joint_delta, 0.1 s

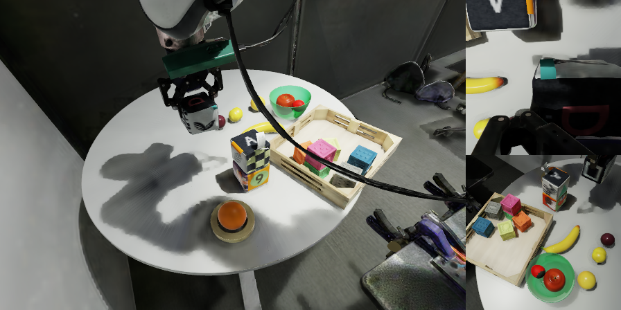R joints 32 47 2 -64 -2 113 35, 648 419 220, 2 1 -100, 1 100 1, 81. Camera 164 528 547, 65 -25 -72, -44 -89 -9

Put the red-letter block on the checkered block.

R487330502271505542476459
